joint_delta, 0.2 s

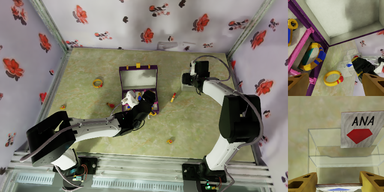R joints 5 111 71 -9 2 3, 496 -267 66, 66 2 -75, 2 -100 -1, 47. L joints -59 99 49 21 -34 -93, 320 -25 123, 86 -30 -40, 29 -36 89, 63. Camera -21 -15 784, 47 2 -88, 6 -100 1

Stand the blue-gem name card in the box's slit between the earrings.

R501499499495504499494 L496506498625471477501
